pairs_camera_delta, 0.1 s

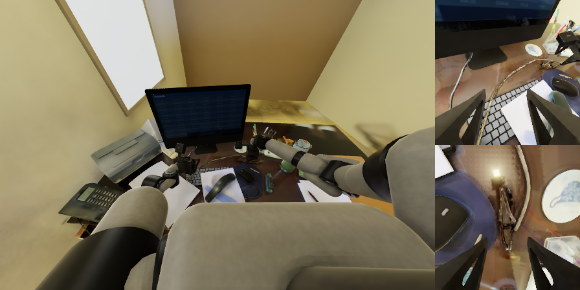R 204 72 787, -8 61 79, 17 -77 61, 57. L -125 77 639, 41 -25 88, 91 12 -39, 57. Base. Camera 678, 1 -70 -72

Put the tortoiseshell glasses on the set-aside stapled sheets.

R: position x=+3 y=+3 z=+6 rotation rx=+0.5 ry=-1.4 rz=-0.5 grip=-6 | L: position x=+0 y=+0 z=+0 rotation rx=+0.1 ry=+0.1 rz=+0.0 grip=+1 | base forward=+0 left=+0 turn_left=+0.0
